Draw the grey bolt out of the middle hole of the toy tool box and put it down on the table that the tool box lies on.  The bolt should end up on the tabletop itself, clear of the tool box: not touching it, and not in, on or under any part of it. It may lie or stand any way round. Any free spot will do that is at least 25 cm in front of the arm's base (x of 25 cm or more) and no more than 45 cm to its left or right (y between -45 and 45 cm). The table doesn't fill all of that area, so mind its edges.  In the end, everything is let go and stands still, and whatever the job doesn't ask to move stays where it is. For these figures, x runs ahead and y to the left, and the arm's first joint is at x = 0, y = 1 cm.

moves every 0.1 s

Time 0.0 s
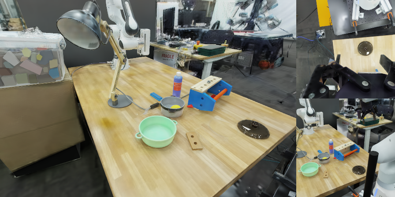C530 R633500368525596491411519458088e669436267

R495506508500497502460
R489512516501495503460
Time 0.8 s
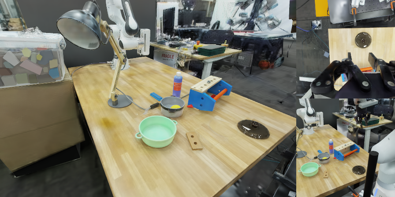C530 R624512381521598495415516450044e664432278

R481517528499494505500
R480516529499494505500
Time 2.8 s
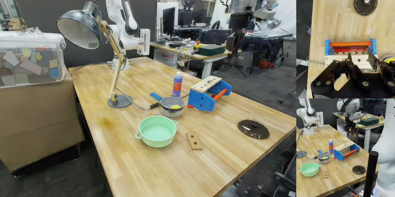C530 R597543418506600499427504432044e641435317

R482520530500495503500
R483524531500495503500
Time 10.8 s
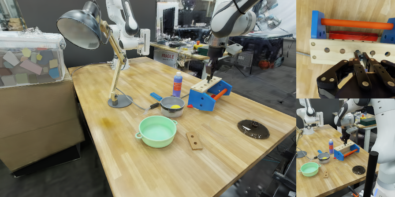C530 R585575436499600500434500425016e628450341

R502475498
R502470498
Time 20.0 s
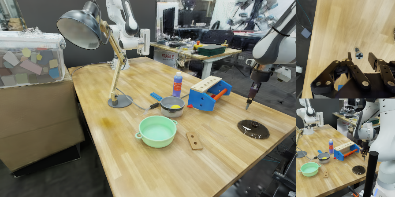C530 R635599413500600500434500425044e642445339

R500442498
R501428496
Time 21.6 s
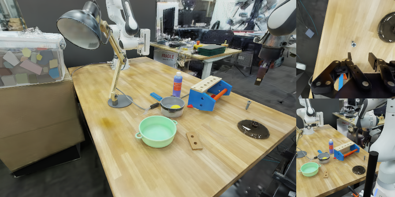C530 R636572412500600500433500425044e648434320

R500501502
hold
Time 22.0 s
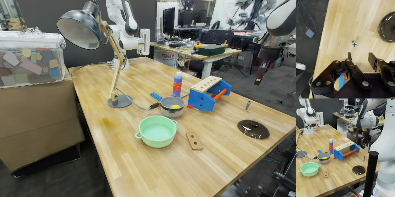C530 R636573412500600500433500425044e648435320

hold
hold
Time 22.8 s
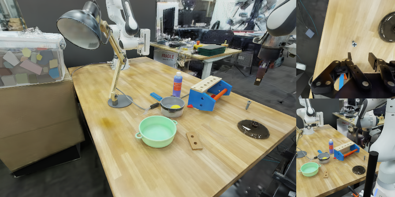C530 R636573412500600500433500425044e648435320

hold
hold
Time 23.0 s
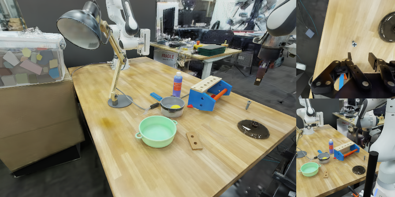C530 R636573412500600500433500425044e648435320

done
